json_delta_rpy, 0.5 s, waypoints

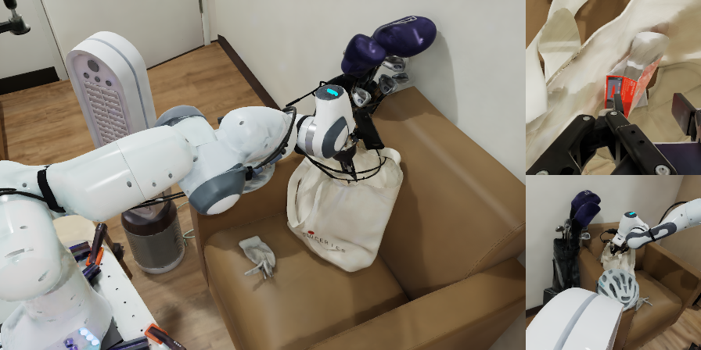R 824 13 23, 26 -13 -96, -49 -87 -2, 50. Camera 35 -584 1050, 42 54 -73, 79 -61 0

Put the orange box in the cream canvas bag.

{"arm": {"position": {"x": -7.5, "y": -4.0, "z": 139.2}, "rotation": {"roll": -0.6, "pitch": 1.3, "yaw": 0.7}}}
